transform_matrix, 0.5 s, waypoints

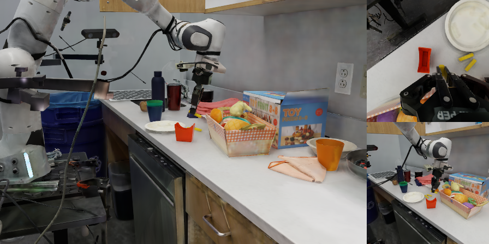R 599 70 112, -22 12 -97, 52 85 -2, 12. Camera 90 -1118 372, 36 91 -23, 93 -37 0
matrix: -0.823 0.524 -0.219 0.599 0.511 0.852 0.117 0.070 0.248 -0.015 -0.969 0.112; gripper: 0.012

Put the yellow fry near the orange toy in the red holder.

matrix: -0.774 0.544 -0.325 0.562 0.499 0.839 0.216 0.064 0.391 0.005 -0.921 0.121; gripper: 0.000
